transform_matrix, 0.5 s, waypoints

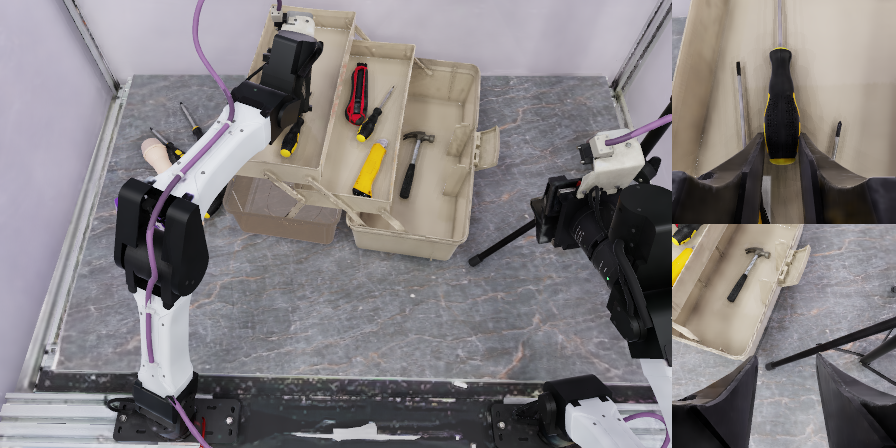R 248 -255 306, 92 17 -34, 18 -98 0, 46. L 535 139 210, 85 8 -53, 0 -99 -14, 22. Camera -169 17 962, 50 3 -87, 2 -100 -3
right matrix: 0.334 0.184 0.924 0.248 0.063 -0.983 0.173 -0.255 0.940 0.001 -0.340 0.306; gripper: 0.046
left matrix: 0.532 0.004 0.847 0.535 -0.115 -0.990 0.077 0.139 0.839 -0.138 -0.527 0.210; gripper: 0.022

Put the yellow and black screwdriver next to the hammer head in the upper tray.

right matrix: 0.333 0.185 0.925 0.248 0.064 -0.983 0.174 -0.256 0.941 0.001 -0.339 0.307
left matrix: 0.522 0.002 0.853 0.533 -0.116 -0.991 0.073 0.139 0.845 -0.137 -0.517 0.216; gripper: 0.037
